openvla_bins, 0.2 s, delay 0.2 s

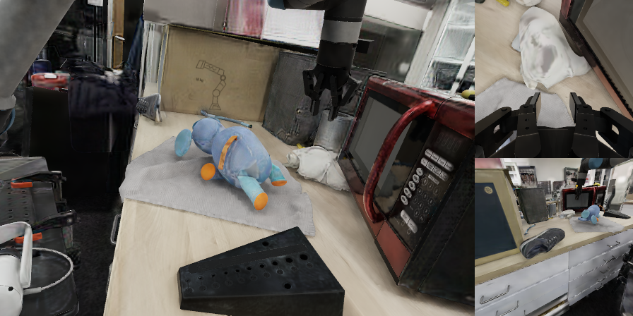R 205 -112 671, -4 86 50, 71 38 -59, 37. Camera 297, 18 -91 -36

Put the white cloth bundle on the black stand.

128 128 129 128 128 128 96
